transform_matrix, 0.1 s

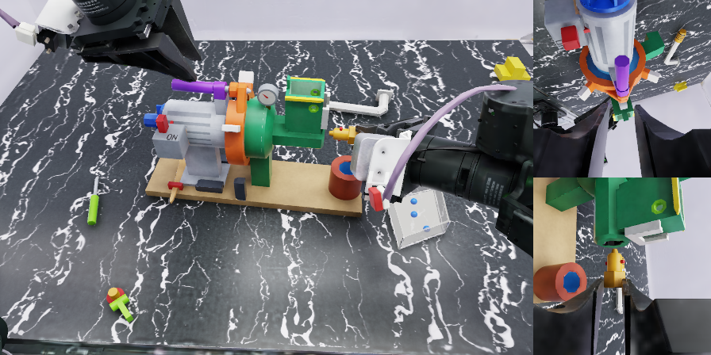R 288 -101 127, 52 82 -23, 48 -6 87, 21. L 309 122 222, 22 -27 -94, 96 -9 25, 27. Camera -104 -8 483, 67 5 -74, 6 -100 -2
right matrix: -0.701 0.484 0.523 0.288 0.570 -0.060 0.819 -0.101 0.428 0.873 -0.234 0.127; gripper: 0.021
left matrix: 0.148 0.965 0.218 0.309 0.960 -0.087 -0.267 0.122 -0.238 0.249 -0.939 0.222; gripper: 0.027

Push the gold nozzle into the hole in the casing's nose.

right matrix: -0.698 0.492 0.520 0.288 0.568 -0.062 0.821 -0.096 0.436 0.869 -0.236 0.125; gripper: 0.000
left matrix: 0.149 0.964 0.219 0.309 0.960 -0.088 -0.267 0.122 -0.238 0.250 -0.938 0.222; gripper: 0.028
